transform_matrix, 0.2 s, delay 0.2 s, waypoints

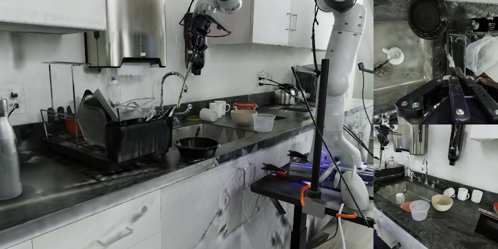R 444 354 362, 2 38 -92, 5 92 38, 3. Camera -403 1349 353, 65 -74 -20, -75 -66 1
matrix: -0.999 0.047 0.023 0.444 0.052 0.922 0.384 0.354 -0.003 0.384 -0.923 0.362; gripper: 0.003

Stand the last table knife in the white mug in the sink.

matrix: -0.999 0.015 0.036 0.478 0.026 0.943 0.331 0.304 -0.029 0.332 -0.943 0.276; gripper: 0.000
